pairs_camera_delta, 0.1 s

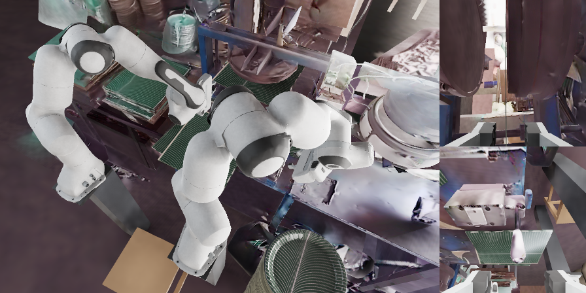R 291 54 1030, -63 11 77, -47 73 -49, 45. L -31 -294 1286, 58 -64 51, -5 59 80, 25. Camera 1121, 0 -56 -83

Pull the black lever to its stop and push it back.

R: rotation rx=+0.1 ry=+0.0 rz=-0.1 grip=+1 | L: position x=-37 y=+3 z=-46 rotation rx=-4.9 ry=-1.6 rz=+3.8 grip=+1
